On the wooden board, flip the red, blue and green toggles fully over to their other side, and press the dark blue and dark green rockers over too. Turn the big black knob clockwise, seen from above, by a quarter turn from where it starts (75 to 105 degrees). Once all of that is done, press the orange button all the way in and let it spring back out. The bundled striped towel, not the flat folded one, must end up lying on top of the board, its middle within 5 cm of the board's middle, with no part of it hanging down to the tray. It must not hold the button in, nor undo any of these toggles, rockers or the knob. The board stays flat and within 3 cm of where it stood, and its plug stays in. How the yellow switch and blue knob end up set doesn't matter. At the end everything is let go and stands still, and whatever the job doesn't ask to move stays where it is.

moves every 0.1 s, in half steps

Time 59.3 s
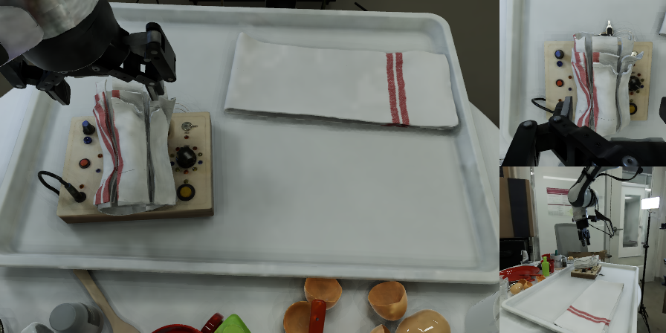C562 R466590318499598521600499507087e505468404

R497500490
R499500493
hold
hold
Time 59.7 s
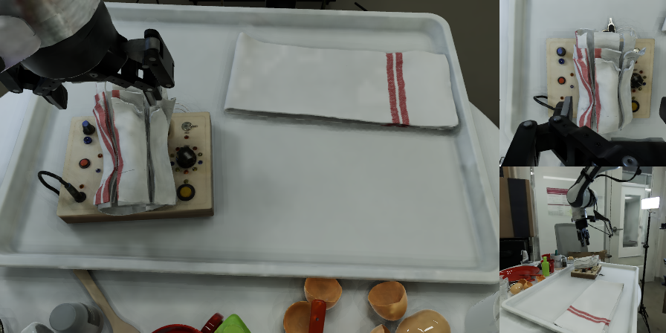C562 R466590317498598521600500506087e505470403

hold
hold
hold
hold
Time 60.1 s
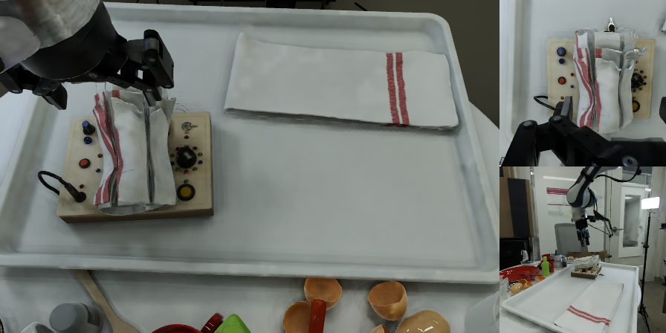C562 R466590317498598521600500506087e505470403

hold
hold
hold
hold
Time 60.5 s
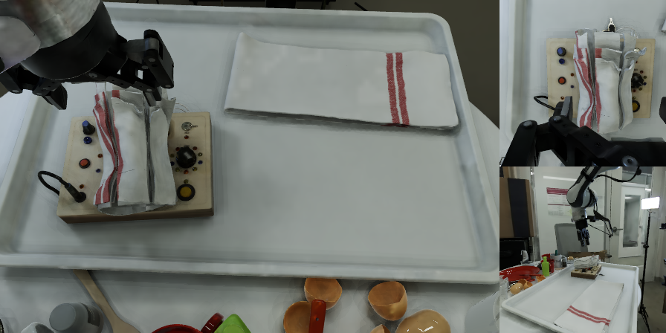C562 R466590317498598521600500506087e505470403

hold
hold
hold
hold
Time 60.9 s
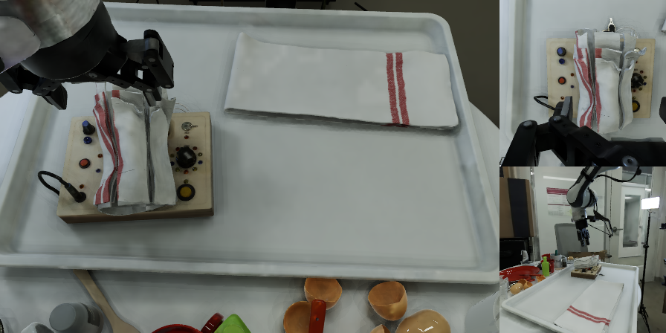C562 R466590317498598521600500506087e505470403

done
